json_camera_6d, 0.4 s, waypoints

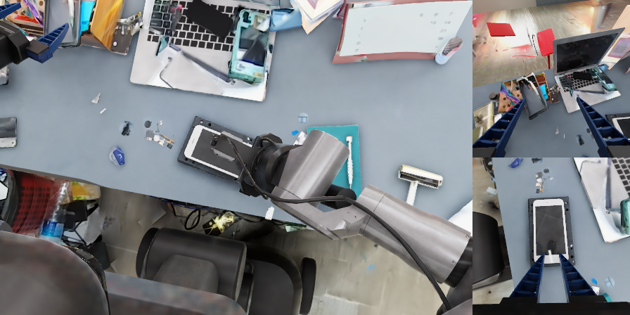R 26 8 822, -30 -7 95, 41 -91 6, 29. L -352 -248 695, 42 -64 64, 89 41 -17, 101. Camera 863, -13 -12 -98
{"right": {"position": [0.026, 0.008, 0.822], "rotation": [-0.865, -0.403, -0.300, 0.405, -0.912, 0.057], "gripper": 0.029}, "left": {"position": [-0.352, -0.248, 0.695], "rotation": [0.161, -0.646, -0.746, 0.895, 0.415, -0.166], "gripper": 0.101}}

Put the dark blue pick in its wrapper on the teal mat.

{"right": {"position": [0.030, 0.007, 0.800], "rotation": [-0.856, -0.418, -0.305, 0.419, -0.906, 0.064], "gripper": 0.030}, "left": {"position": [-0.348, -0.223, 0.693], "rotation": [0.279, -0.608, -0.743, 0.841, 0.529, -0.117], "gripper": 0.093}}
